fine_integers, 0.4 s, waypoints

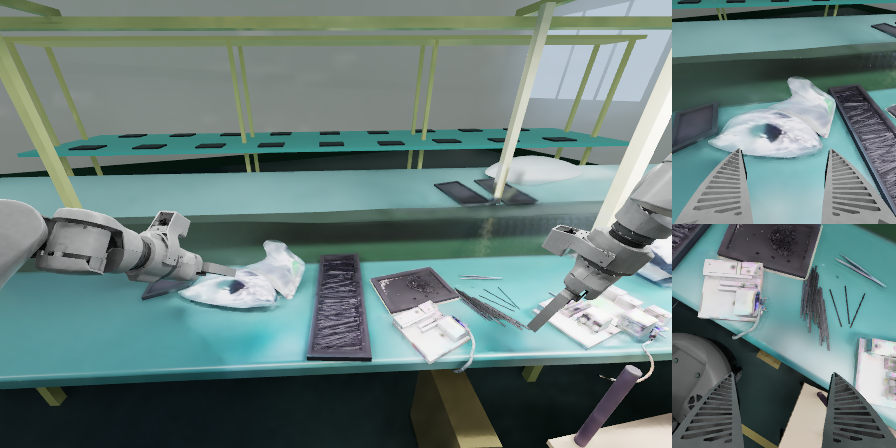R 498 -472 164, 20 12 -97, 53 -85 0, 119. L 605 339 223, 71 -10 -69, -14 -99 0, 109. Base. Camera 38 24 643, 89 -1 -45, -2 -100 -1
49792,-47207,16364,-29467,-8403,-3406,11872,60521,33890,22325,28340,-1964,12035,10863,0,0,0

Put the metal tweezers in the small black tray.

49794,-47181,16366,-29475,-8395,-3410,11871,60513,33910,22342,28348,-1979,12042,10854,1907,-8,24
